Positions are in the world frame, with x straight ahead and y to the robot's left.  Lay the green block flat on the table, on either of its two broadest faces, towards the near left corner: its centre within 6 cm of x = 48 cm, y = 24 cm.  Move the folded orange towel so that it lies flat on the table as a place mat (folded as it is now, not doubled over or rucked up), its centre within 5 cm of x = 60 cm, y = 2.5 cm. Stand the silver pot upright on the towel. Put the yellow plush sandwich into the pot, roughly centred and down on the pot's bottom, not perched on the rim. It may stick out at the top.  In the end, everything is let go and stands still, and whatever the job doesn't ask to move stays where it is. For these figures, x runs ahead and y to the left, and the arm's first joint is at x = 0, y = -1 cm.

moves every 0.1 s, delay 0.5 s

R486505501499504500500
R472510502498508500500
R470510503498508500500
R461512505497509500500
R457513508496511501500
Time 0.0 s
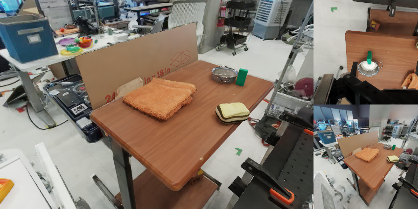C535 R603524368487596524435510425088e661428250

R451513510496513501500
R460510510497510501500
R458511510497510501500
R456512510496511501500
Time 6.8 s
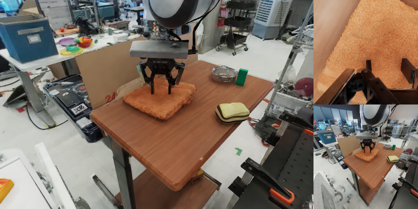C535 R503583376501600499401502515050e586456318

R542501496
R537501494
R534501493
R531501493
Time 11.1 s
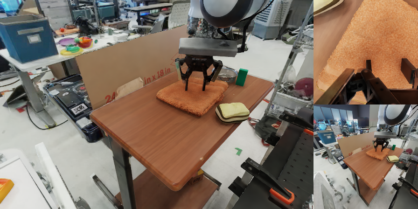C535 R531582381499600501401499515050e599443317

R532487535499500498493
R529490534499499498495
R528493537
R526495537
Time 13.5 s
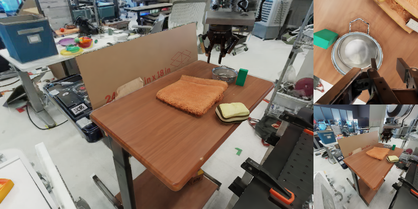C535 R554573416499600500401499516037e607447327

R501498497
R500498498
R500498498
R500498498
hold
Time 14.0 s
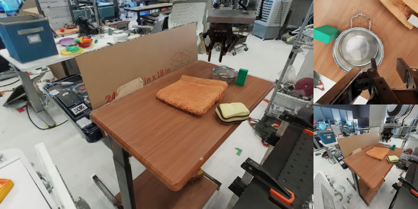C535 R555572417500600501401500515037e607447327

hold
hold
hold
hold
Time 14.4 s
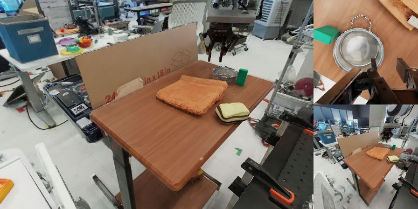C535 R555572417500600500401500515037e607447327

hold
hold
hold
hold
R500512499
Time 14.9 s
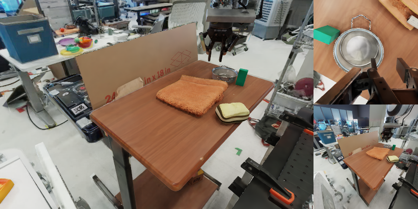C535 R555571417500600500401500515037e607447327

R500524499
R499534501
R497542504
R495541507
R494538508
R494527509
R493517510
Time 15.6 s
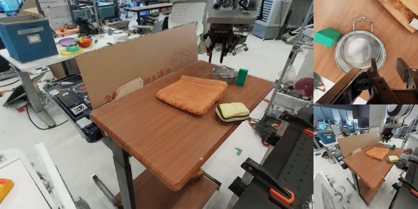C535 R555573415501600499401501515037e607447327

R493510511502500502463
R493506511502500502464
R493506512503500502466
R493506511503499502476
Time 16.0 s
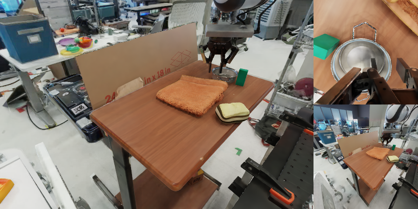C535 R556583414502600498401502515037e605451330

R494507510502499501486
R496507506501499500493
R497507504500499500493
R499507502500500500493
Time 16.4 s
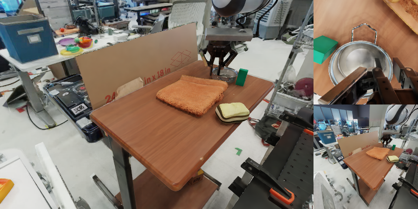C535 R556585414501600498401501515020e604452331

R500507500
R501507499
R501507498
R501507498
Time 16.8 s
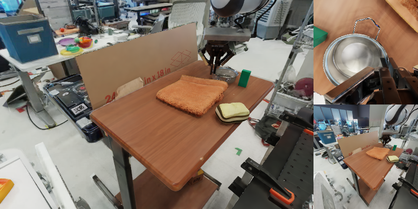C535 R554585416500600500401500515008e604453331

R497497500
R492486503
R488471502
R485456500
R487445495
R490438491
R497448489
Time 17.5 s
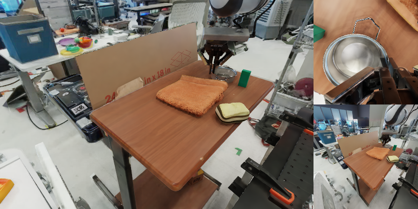C535 R553585418500600500401500515008e604454332

R503462488498502499493
R507475489498503498493
R508483489498503498493
R508485489498503498493
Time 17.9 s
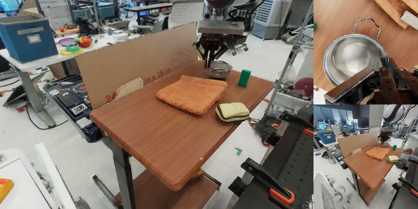C535 R548578420499600502401499513008e603453331

R508485489498503498493
R507485490498502499493
R506487492
R504492494
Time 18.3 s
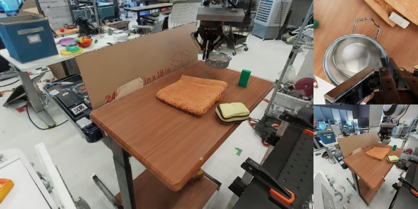C535 R546571420498600502401498512008e604450328

R503497496
R501501498
R500503500
R499503502
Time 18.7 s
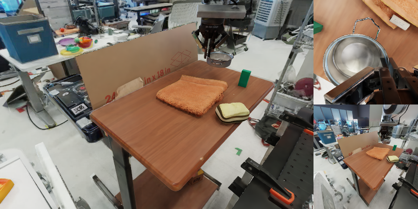C535 R547569418500600500401500514008e604449328

R498502503
R498501503
R498501503
R498501503
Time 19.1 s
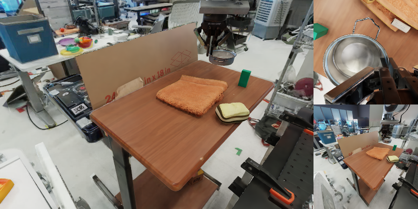C535 R548566416500600499401500515008e605447326

R498501503
R498501503
R498501503
R488501495501505500493
R478501486501510500493
R467501476501515500493
R461502469501518500493
R468502473501516500493
R471502472501516500493
R473502472501518500493
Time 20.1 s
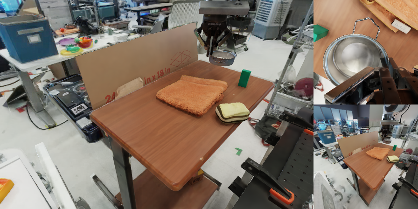C535 R548567416500600499401500517008e605447326

R478502476500516500493
R475503473500517499493
R473503472500518499493
R477504475500516499493
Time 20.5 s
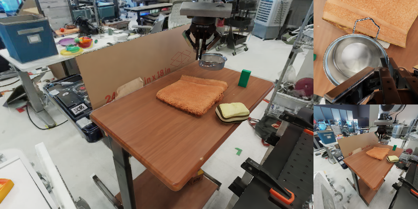C535 R536567408500600499405500532008e601447323

R479511477500513499493
R484516482500511499493
R488519486500509499493
R490519490501508500493
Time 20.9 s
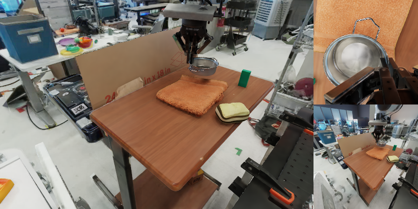C535 R528567400500600500412500547008e597447320

R494514494501506500493
R497513497501504500493
R499512498
R500513499
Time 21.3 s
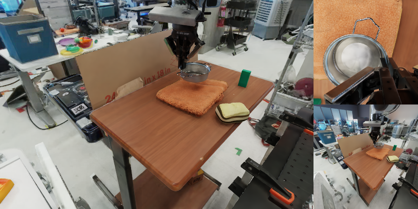C535 R520569393500600499419500558008e594447317

R500513499
R500514499
R499513498
R499511498
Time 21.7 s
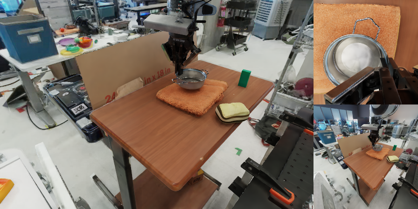C535 R518573391500600500422500562008e591449317

R499508498
R499506499
R499505499500500500524
R499505499500500500524
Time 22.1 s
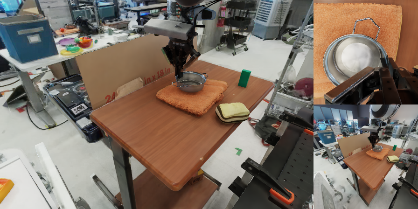C535 R518576391500600500422500563008e591450318

R499505499500500500523
R499505499500500500514
R499504499500500500505
R499502499
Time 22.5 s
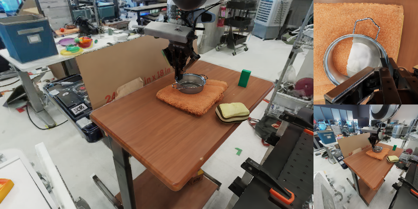C535 R518577391500600500422500563008e590451318

hold
hold
hold
hold
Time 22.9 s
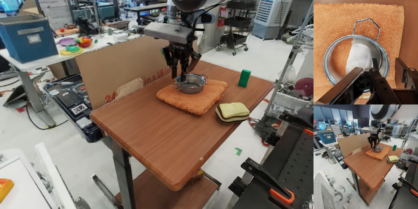C535 R518578391500600500422500563032e590451318

hold
hold
hold
hold
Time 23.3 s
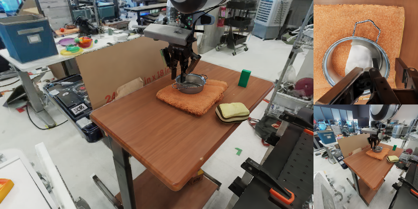C535 R518578391500600500422500563032e590451318

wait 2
R500485500
R500471500
R507456493500506500500
R516445483499512499500
R528455470499516499510
R538470459498518498510
R543485454498517498508
R545494452498517498512
R545497453499516499512
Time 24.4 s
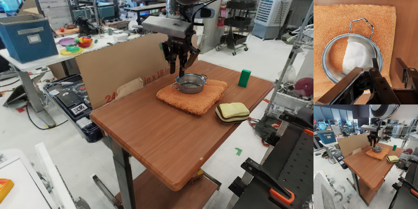C535 R517572392499600501424498565032e591449316

R542497455499516500509
R542496455500516500512
R542495455500516501511
R541495456501516501510
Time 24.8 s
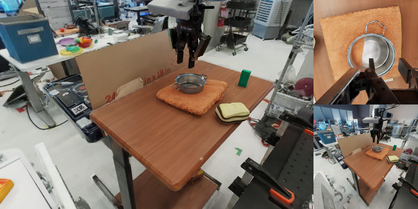C535 R524563385500600501435499576043e597440310

R541495455501516501512
R540495457501515500512
R537494460501513500509
R531494468501510500500
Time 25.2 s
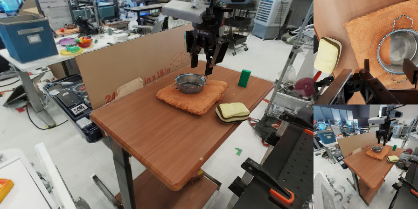C535 R534563374501600500449501586060e603433303

R526499475502509500500
R522504481502508499500
R519508484502507499500
R515509487502505499500
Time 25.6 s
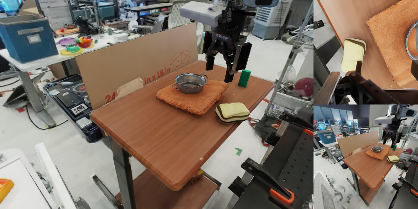C535 R543563363500600499463501593077e611428297

R513507489502504499500
R511506490502504499500
R511504491502503499500
R511504491502503499500
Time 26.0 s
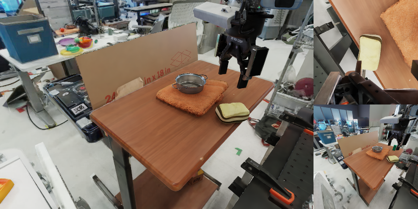C535 R549564357499600498473502596078e616425294

R510504491502503499500
R509502493
R507500494
R506498496
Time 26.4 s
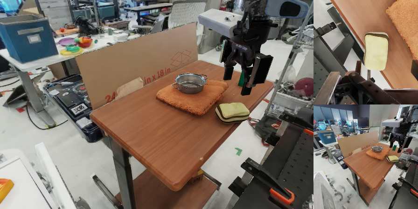C535 R551567354500600498478502598078e616425293

R506497497
R505497497
R505497497
R505498496
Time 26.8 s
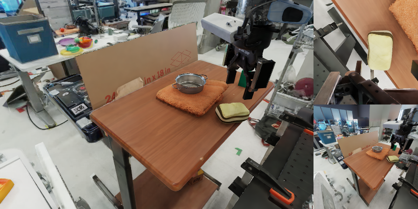C535 R553568353500600498482502598078e616425293

R503498497
R502499498
hold
hold
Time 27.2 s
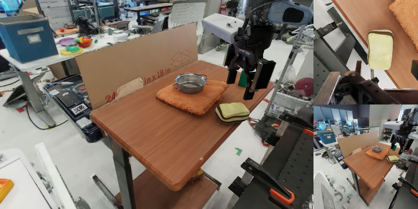C535 R553568353500600499482501598078e616425293

hold
hold
hold
hold
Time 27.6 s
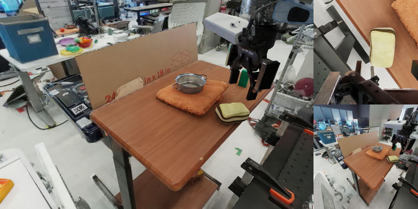C535 R554568351500600500481500598078e618425292

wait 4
R498513501
R497525502
R496536501
R495544501
R494541500
R492536499
R492524500
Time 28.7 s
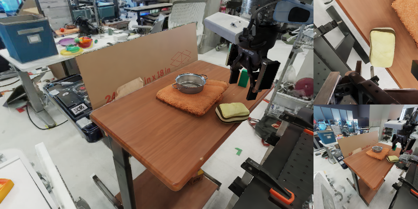C535 R554568351500600500481500598078e618424292

R491514501
R492507502498498501460
R493504501498498502460
R493503501498499502460
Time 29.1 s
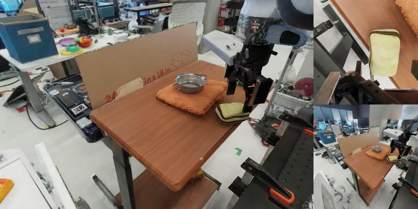C535 R555579352501600501482499598078e610428297

R494503500498499501460
R496503501499499501460
R498503501499499500460
R500502501499500500461
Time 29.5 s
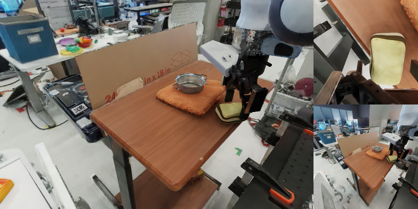C535 R554583352502600501482499598070e607430299

R501502500500500500461
R501501500500500500461
hold
hold
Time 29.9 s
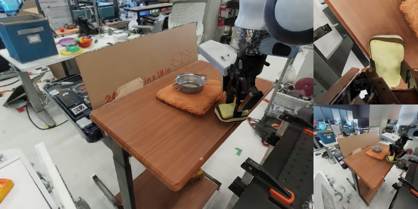C535 R552583352500600500481500598040e606430299

hold
hold
R501485499
R502470499
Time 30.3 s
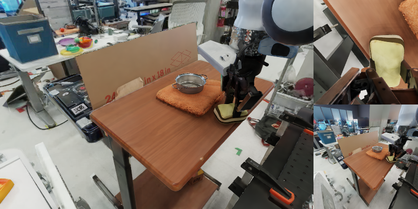C535 R552583352500600500481500598040e606430299

R500448501500497500490
R499429503500494499490
R489425517500489499490
R481429528500485499490
R477450536500484499490
R476471539500485498490
R476487540500486497490
R483497530500490497490
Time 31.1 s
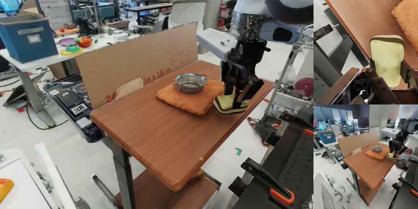C535 R550574354499600500478500597040e610428297

R480501531499490497490
R478501531499490497490
R475498533499490498490
R477496528499492498490
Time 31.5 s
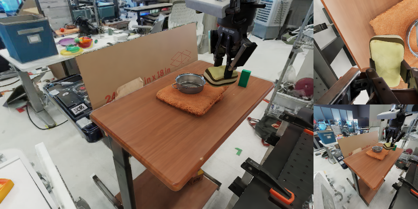C535 R543559363497600501463498593040e614426295

R481501523498493498490
R485504518498493498490
R488506514498494498490
R490506512498495499490
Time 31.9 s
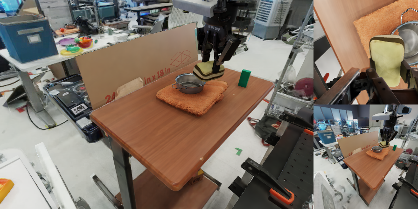C535 R537560372499600501453498588040e608430300

R492503509499496499490
R493501508499497499490
R493499507499497499490
R493498507499497499490
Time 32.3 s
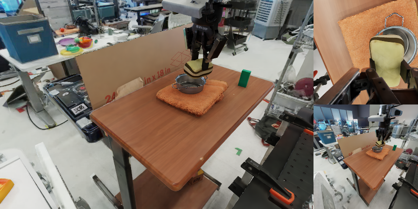C535 R531561379499600501446498584040e602434305

R494498507499497499490
R496497505
R497496503
R498494502
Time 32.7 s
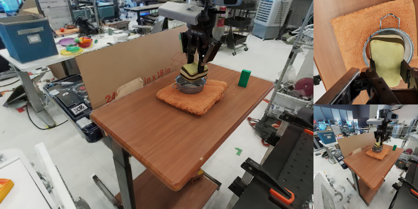C535 R529565382500600501442499582040e599438307

R499493501
R500492500
R500491500
R500492499
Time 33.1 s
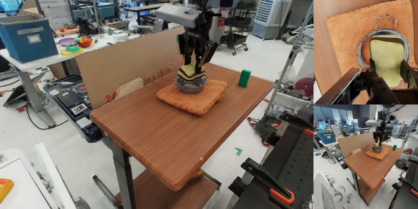C535 R528567384500600501440499580040e597439309

R500494499
R501496499
R502497498
R502498498
